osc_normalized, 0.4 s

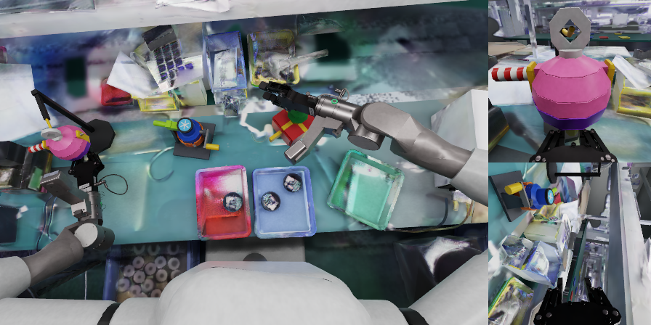R 486 -29 265, 49 83 -27, 7 27 96, 36. L 372 499 131, 94 31 -13, 31 -95 1, 20. Camera 138 3 855, 27 4 -96, 1 -100 -4

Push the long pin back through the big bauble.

[0.000, 0.000, 0.000, 0.000, 0.000, 0.000, -0.04, 0.031, 0.018, -0.015, 0.000, 0.000, 0.000, 1.00]
